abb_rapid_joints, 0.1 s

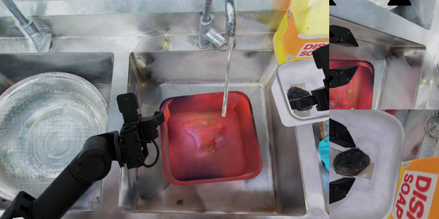R joints -49 -66 46 -99 -98 70 -24, 485 -335 273, 32 12 -94, 33 -94 0, 72. L joints -14 37 -33 -120 95 35 77, 448 129 222, 53 0 -85, 15 -98 10, 44. Camera 145 13 1100, 35 7 -93, 2 -100 -7
T_ROB_R: MoveAbsJ [-48.8,-66.4,46.2,-99.3,-97.9,69.7,-24.1], vmax, fine, tool0;
T_ROB_R: g_MoveTo 71.5;
T_ROB_L: MoveAbsJ [-14.1,36.8,-33.4,-119.7,95.2,34.9,76.5], vmax, fine, tool0;
T_ROB_L: g_MoveTo 44.1;

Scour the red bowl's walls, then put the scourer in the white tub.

T_ROB_R: MoveAbsJ [-50.1,-68.9,44.8,-101.4,-103.4,71.6,-27.2], vmax, fine, tool0;
T_ROB_R: g_MoveTo 72.3;
T_ROB_L: g_MoveTo 44.2;
